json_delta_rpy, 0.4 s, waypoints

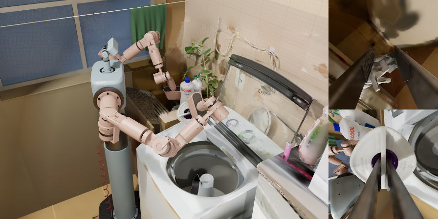R 435 -289 695, -8 73 -68, 20 -65 -73, 7. L 487 242 403, 33 27 -90, 89 -41 20, 38. Camera 115 -1554 1603, 11 82 -56, 99 -14 0

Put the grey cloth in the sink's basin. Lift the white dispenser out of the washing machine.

{"right": {"position": {"x": -63.6, "y": 73.3, "z": 23.2}, "rotation": {"roll": 17.5, "pitch": 3.2, "yaw": -1.3}, "grip": 0.00}, "left": {"position": {"x": 46.9, "y": 50.4, "z": -99.0}, "rotation": {"roll": -1.1, "pitch": 0.2, "yaw": 1.7}, "grip": 0.00}}
